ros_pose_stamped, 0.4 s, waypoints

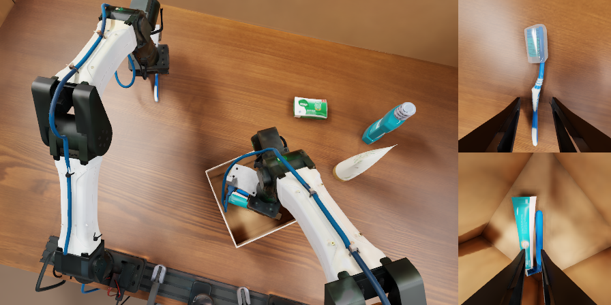R 240 -78 41, -13 9 -99, 98 -14 -15, 23. L 524 287 16, 14 5 -99, 32 -95 0, 48. Camera 145 -21 763, 26 6 -96, 25 -97 0
right_pose: {position: {x: 0.2403, y: -0.0782, z: 0.0409}, orientation: {x: -0.755, y: -0.651, z: 0.020, w: 0.080}}
right_gripper: {position: 0.0233}
left_pose: {position: {x: 0.5235, y: 0.2872, z: 0.0163}, orientation: {x: -0.984, y: -0.160, z: -0.074, w: 0.014}}
left_gripper: {position: 0.0481}

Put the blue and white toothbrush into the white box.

right_pose: {position: {x: 0.2403, y: -0.0783, z: 0.0409}, orientation: {x: -0.755, y: -0.650, z: 0.019, w: 0.079}}
right_gripper: {position: 0.0241}
left_pose: {position: {x: 0.5262, y: 0.2878, z: 0.0178}, orientation: {x: -0.984, y: -0.160, z: -0.078, w: 0.013}}
left_gripper: {position: 0.0494}
